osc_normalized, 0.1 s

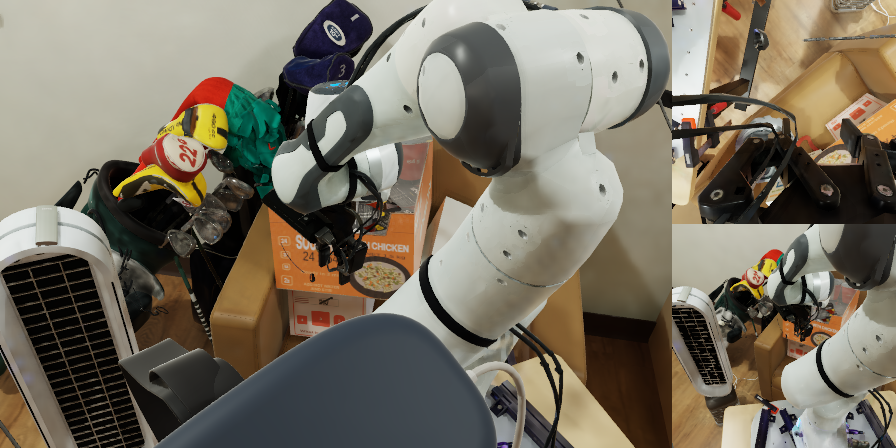R 325 21 234, -5 3 -100, 96 26 -5, 54. Camera -429 326 1045, 70 -28 -66, -38 -93 0

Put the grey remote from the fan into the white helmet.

[0.050, 0.140, 0.099, 0.029, -0.029, 0.138, -0.20]
